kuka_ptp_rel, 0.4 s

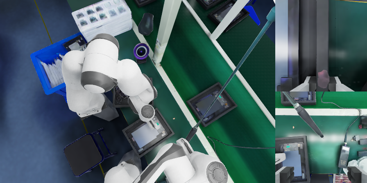R joints 0 -38 0 -158 -1 121 45, 334 -283 308, 2 -1 -100, 1 -100 1, 78. L joints -17 21 -19 -152 46 169 139, 274 7 27, 1 1 -100, -9 100 1, 14. Camera 174 -65 1072, 13 24 -96, 89 -46 0

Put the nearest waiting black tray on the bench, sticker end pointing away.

L: PTP_REL {A1 1.90, A2 0.24, A3 -1.61, A4 0.05, A5 0.53, A6 -0.39, A7 0.03}
L: GRIP(0.0)
